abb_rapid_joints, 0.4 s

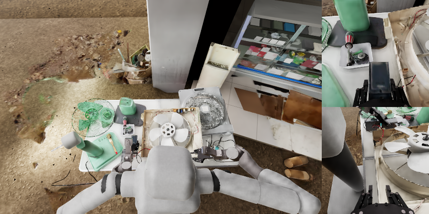R joints 54 113 -101 -133 35 -16 41, 155 -193 163, 7 79 -61, 99 -12 -4, 29. L joints 43 54 26 -136 -41 9 46, 281 220 73, 80 -7 -60, -8 -100 0, 51. Camera -6 28 1195, 46 -2 -89, -3 -100 0
T_ROB_R: MoveAbsJ [54.1,113.3,-100.6,-132.7,35.4,-15.6,40.8], vmax, fine, tool0;
T_ROB_R: g_MoveTo 29.4;
T_ROB_L: MoveAbsJ [42.6,54.2,26.2,-135.5,-40.7,8.9,45.8], vmax, fine, tool0;
T_ROB_L: g_MoveTo 50.7;

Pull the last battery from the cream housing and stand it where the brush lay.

T_ROB_R: MoveAbsJ [50.7,109.0,-95.2,-132.5,52.6,-3.1,41.6], vmax, fine, tool0;
T_ROB_R: g_MoveTo 29.5;
T_ROB_L: MoveAbsJ [37.7,52.5,24.9,-135.7,-47.8,18.1,46.4], vmax, fine, tool0;
T_ROB_L: g_MoveTo 35.4;
